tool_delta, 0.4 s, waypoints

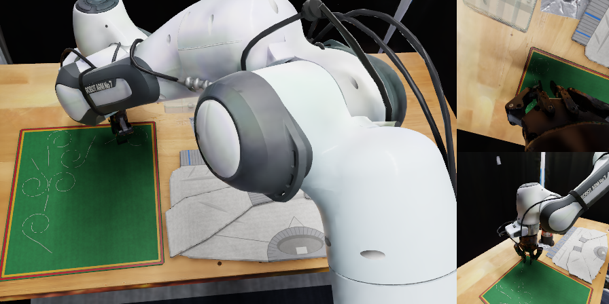R -176 807 610, -1 100 1, 46 1 -89, 24. Camera 856, 6 81 58, 100 -8 0

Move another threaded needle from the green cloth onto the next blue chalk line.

R485473528498501479499
